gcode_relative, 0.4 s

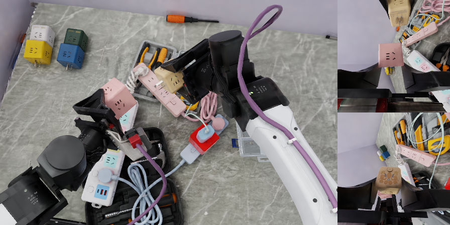R 432 29 216, 49 56 -67, -46 -49 -75, 58. L 332 162 230, 91 -29 -31, -41 -40 -82, 61. Camera 157 -3 787, 30 5 -95, 15 -99 0

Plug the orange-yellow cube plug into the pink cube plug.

T1 G91 G1 X-2.9 Y9.2 Z-7.4 A1.0 B0.2 C-0.3 S44.0
T2 G91 G1 X0.0 Y0.0 Z0.0 A0.0 B0.0 C0.0 S44.5
